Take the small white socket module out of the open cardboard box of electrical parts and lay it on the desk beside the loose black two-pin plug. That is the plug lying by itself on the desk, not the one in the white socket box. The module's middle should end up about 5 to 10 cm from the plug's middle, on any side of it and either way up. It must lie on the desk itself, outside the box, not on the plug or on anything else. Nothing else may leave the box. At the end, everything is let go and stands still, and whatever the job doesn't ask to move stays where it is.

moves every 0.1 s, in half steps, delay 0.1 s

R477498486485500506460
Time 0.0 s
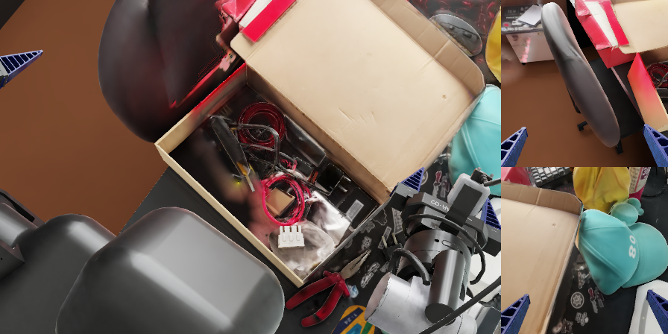C579 R574766299535558574590501456104e524761206 L417737349568558545556497417103e353695255

R451496470473502513460
R441484472471500514464e563480543
R441488472471500514483e689422481
R447488470468498511494
R444498454460498512500e729314490
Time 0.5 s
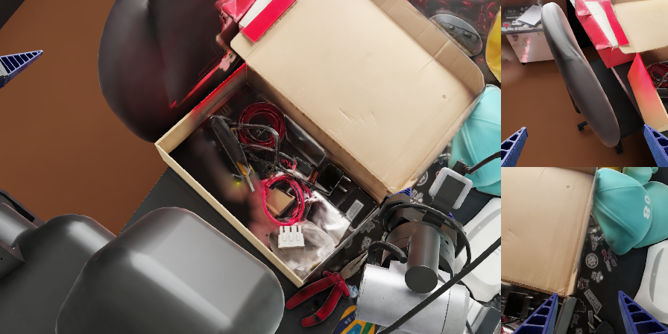C579 R561765293527576560589504455054e542753211 L417737349568558545556497417103e353695255

R446500447455502512500e669316528
R453498448457504511500e601346552
R453494465468506507500
R442496474474510504500
R463496485483506501500e515434546
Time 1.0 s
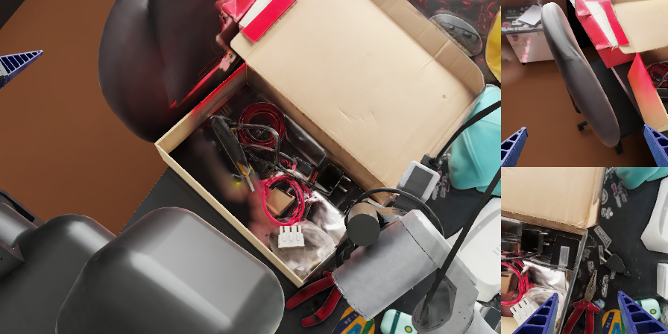C579 R545765282517593531587500451054e573720219 L417737349568558545556497417103e353695255

R466496486490510496500e503442550
R455500480489518494500
R449500482489512494500
R472500490494506496500e491458542
R480500493494508496500e490464534
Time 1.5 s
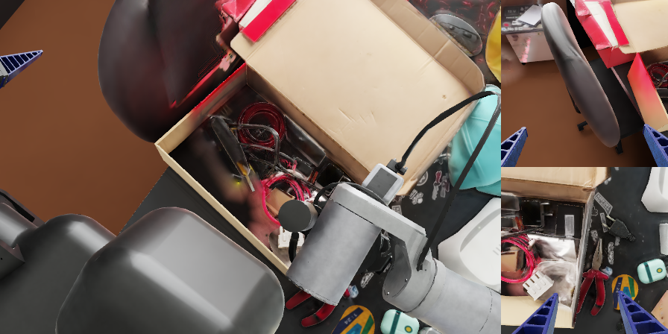C579 R534765278522596519581493442054e572708234 L417737349568558545556497417103e353695255

R479498491494510496500
R474500495495506498500
R481500495495506498500
R483500496495506498500e491460525
R488500496497504497500e493454520
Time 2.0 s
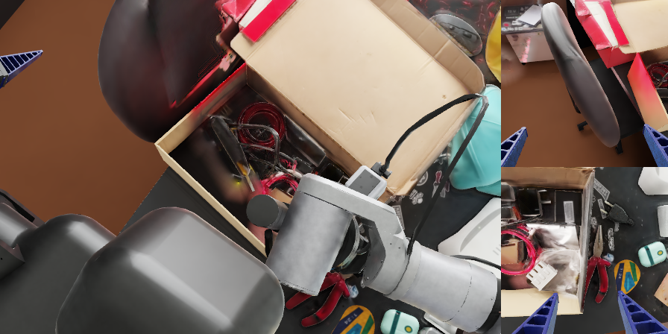C579 R529765276525596512576488436054e569703241 L417737349568558545556497417103e353695255

R493498499498504496500
R491500495497506499500
R488500496496504500500e491468515
R490500497e491456515
hold
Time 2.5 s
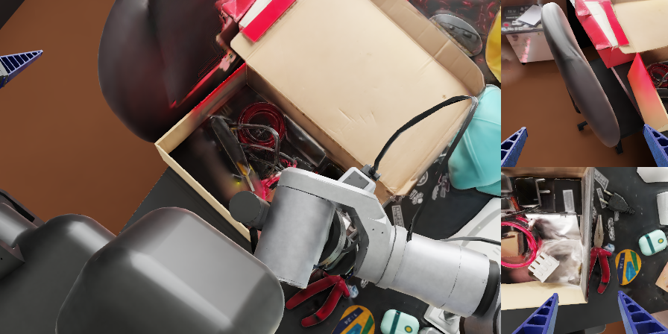C579 R526766274526596508574486434054e567696245 L417737349568558545556497417103e353695255

hold
hold
hold
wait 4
R491514510492490506500
R482526520484478513500
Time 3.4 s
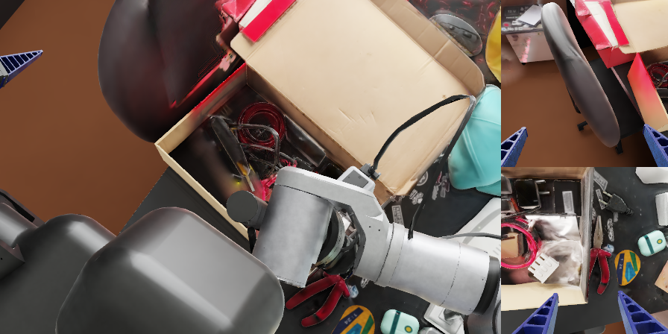C579 R525766275526596508575485435054e567693246 L417737349568558545556497417103e353695255

R479534522481474517500e493498509
R478534520482474518500e490494513
R481532523481472517500
R479532524481472517500
R479534522481474517500
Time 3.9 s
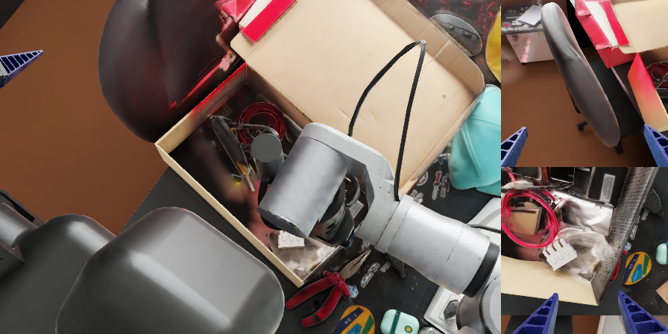C579 R520773281511599496591488460054e564694249 L417737349568558545556497417103e353695255

R480534519481474517500
R482532514479474517500e472514527
R486528508479474517500e472512527
R494532507487482510500
R493536499492490506500
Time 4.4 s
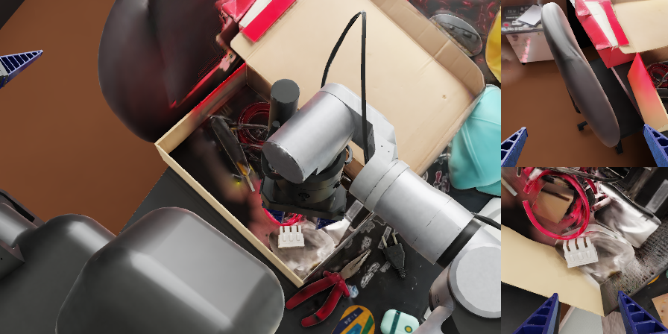C579 R516780284499598481599497483054e558699255 L417737349568558545556497417103e353695255

R493536494493492505500
R496528495493492505500
R496524495495494504500
R496520495
R497518497497496503500e493500505
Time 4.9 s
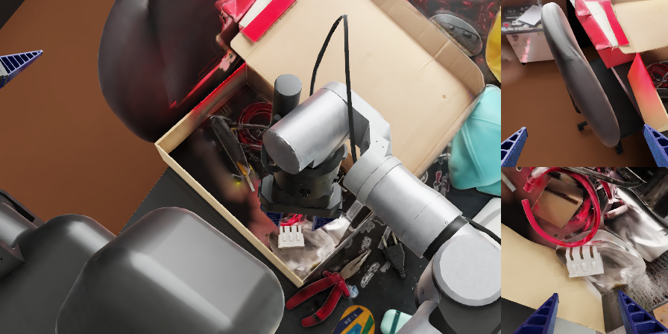C579 R515788284497597475600501491054e555704257 L417737349568558545556497417103e353695255

R497516497497496503500e492498507
R497512499498496501500
R495512498496494502500
R495510498
R498506496
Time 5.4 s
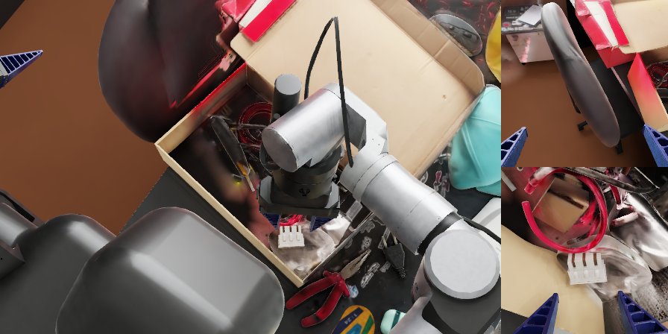C579 R514791284496596474600503494054e554704258 L417737349568558545556497417103e353695255

R498504496
R498504496
R498504496
R497502497
R499502498
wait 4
R500518494
R498534490
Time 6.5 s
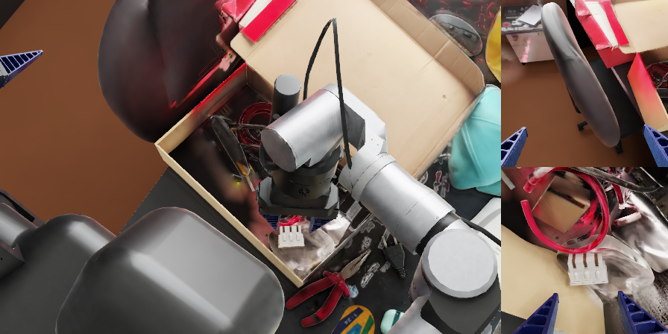C579 R514792284496596473600503495054e553705258 L417737349568558545556497417103e353695255

R495534487
R496526491
R497522493
R498520494
R498516494
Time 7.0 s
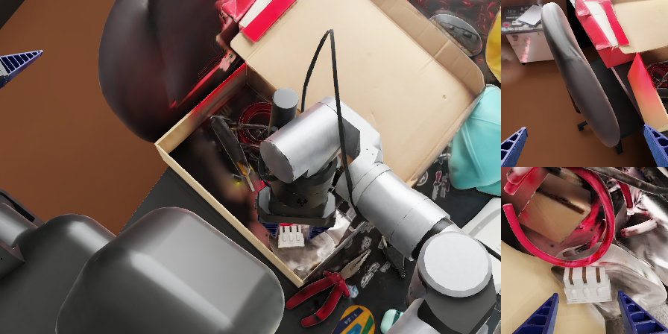C579 R514799281496596473600503495054e553709258 L417737349568558545556497417103e353695255

R498512496
R497512497
R497512497
R498512496
R498510496
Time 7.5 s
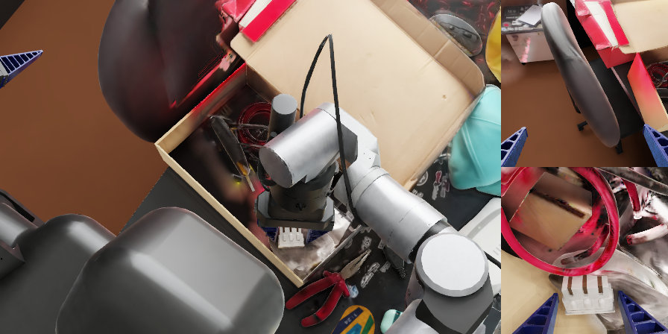C579 R514802280496596473600503495054e553711257 L417737349568558545556497417103e353695255

R497506499501498502475
R498502501501498502475
R498500501500500500486
R498500501500500500488
R498500501500500500488
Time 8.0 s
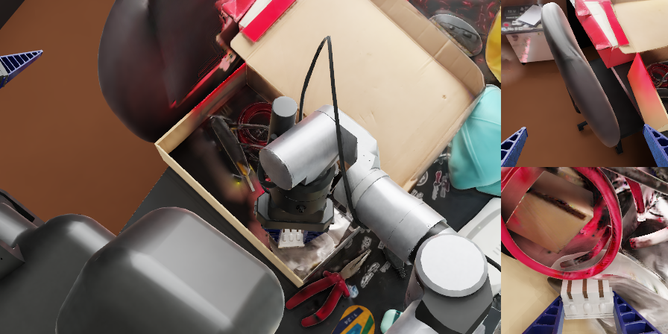C579 R514803280496596473600503495041e553711257 L417737349568558545556497417103e353695255

R500500500500500500488
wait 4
R502472499500502500490
R503444501499504498490
R510414503501506497490
R514402498501506497490
R536414487502512495490
R551430477501516493490
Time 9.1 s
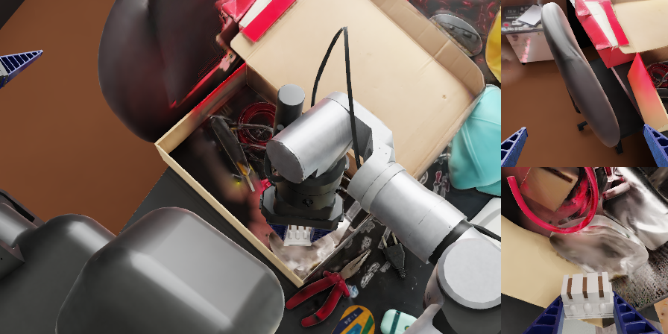C579 R515788279496596472600502491041e557703256 L417737349568558545556497417103e353695255

R563460470501520491490
R563482470500522489490
R559494469498520490490
R560498467499518492490
R564500465499520492490
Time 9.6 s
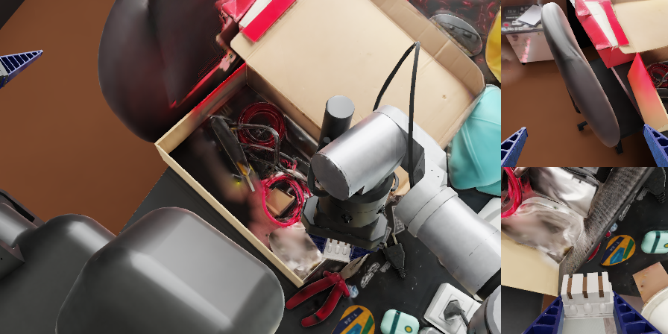C579 R532779272499596473596493472041e568695245 L417737349568558545556497417103e353695255

R564502465499520492490
R560512467500522489490
R560524467499526487490
R544522471499520492490
R530538479498514496490
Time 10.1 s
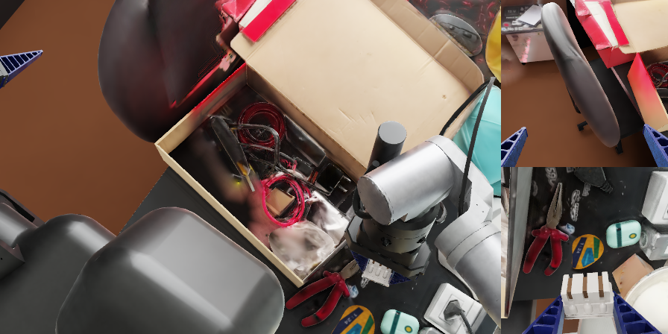C579 R547782264502596472587485454041e574694234 L417737349568558545556497417103e353695255

R524556486498510496490
R525566481498510496490
R514568488498510496490
R507572491498512496490
R501572493500510496490
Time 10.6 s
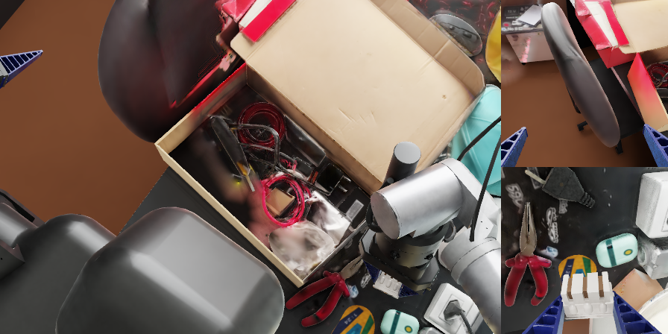C579 R552795261503596472583482447041e575700231 L417737349568558545556497417103e353695255

R503542492498506496490
R501536493
R504542498
R501544493
R503534497
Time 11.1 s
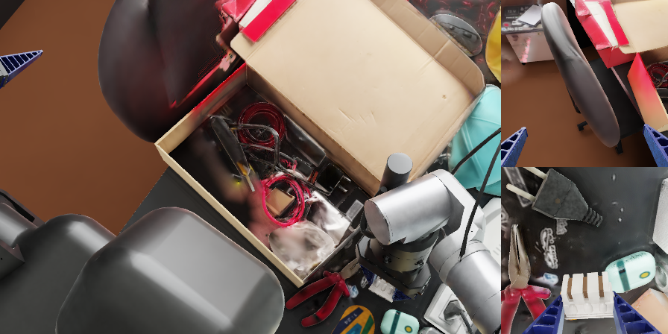C579 R553809260504596471580480443041e573707233 L417737349568558545556497417103e353695255

R501528497
R501516497
R501514497
R502514499
R501516497
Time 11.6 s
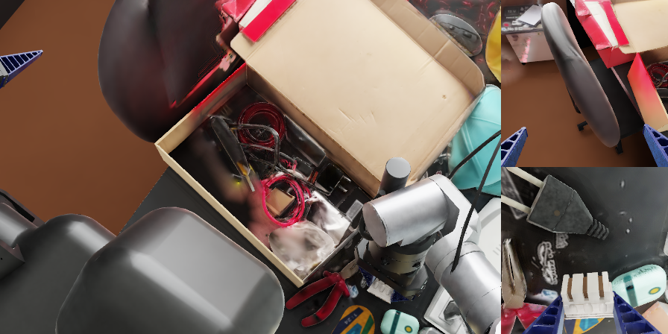C579 R553814259504596471580480443041e571711234 L417737349568558545556497417103e353695255

R501514497e498516494
R501514497
R497512499
R500510500
R500506500
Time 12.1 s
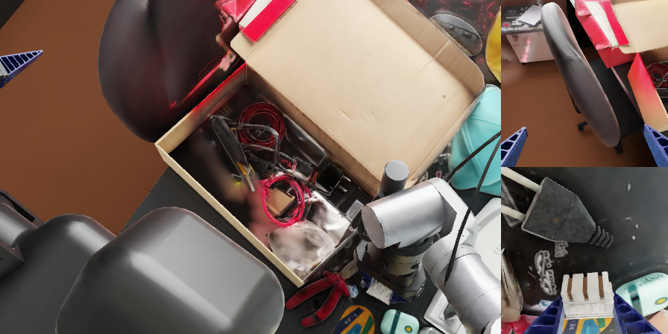C579 R553817259504596471580480443041e571714233 L417737349568558545556497417103e353695255

hold
hold
hold
R500500500500500500515
R500500500500500500515
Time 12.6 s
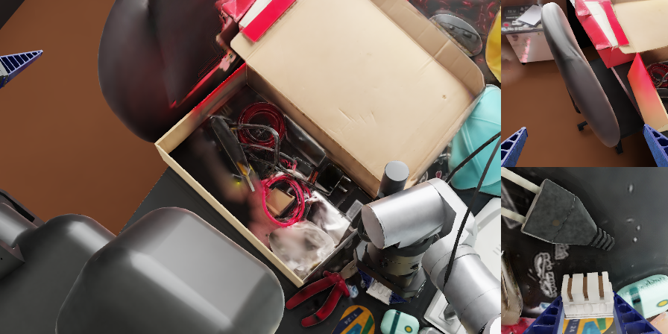C579 R553818259504596471580480443043e571714233 L417737349568558545556497417103e353695255

R500500500500500500511
hold
hold
hold
hold
R500468500
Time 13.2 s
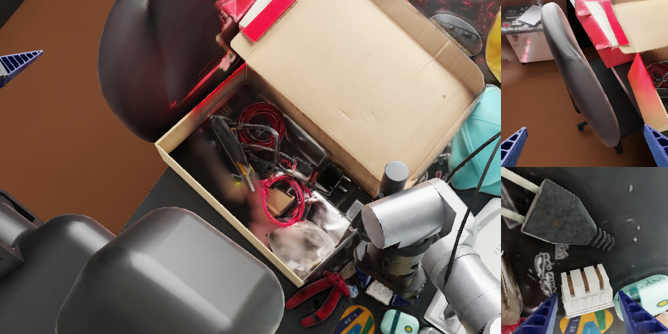C579 R553818259504596471580480443055e571713233 L417737349568558545556497417103e353695255

R500436500
R502402506
R500388504
R500428506
R500476504e505496491
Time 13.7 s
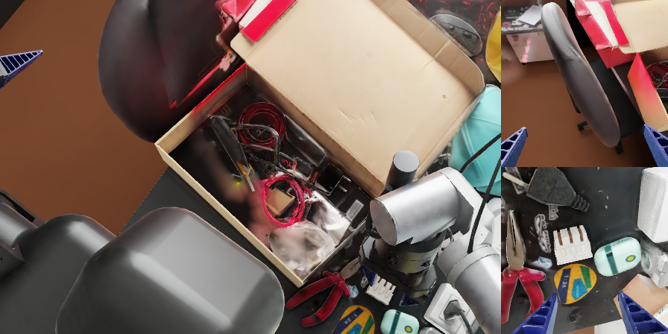C579 R553800259504596471580480443055e574704231 L417737349568558545556497417103e353695255

Re501508493
hold
hold
hold
hold
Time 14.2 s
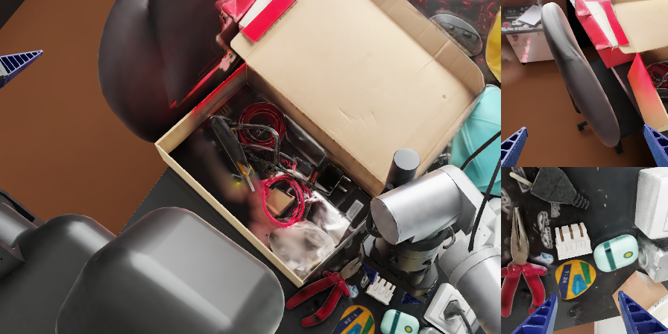C579 R553798259504596471580480443055e575704230 L417737349568558545556497417103e353695255

hold
hold
hold
hold
hold
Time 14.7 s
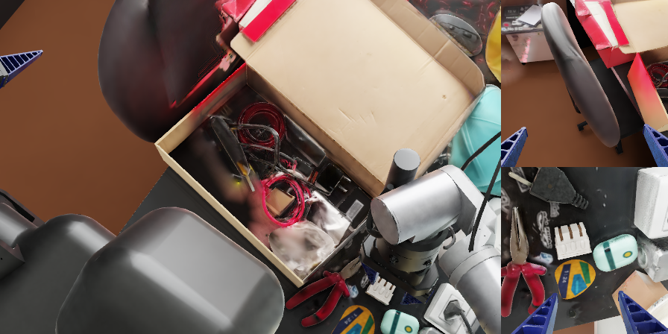C579 R553798259504596471580480443055e575704230 L417737349568558545556497417103e353695255

hold
hold
hold
hold
hold
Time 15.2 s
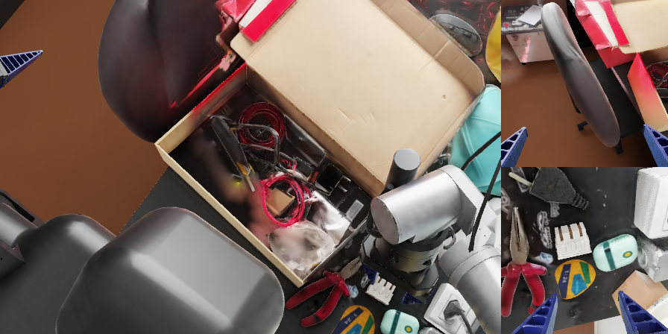C579 R553798259504596471580480443055e575704230 L417737349568558545556497417103e353695255

done
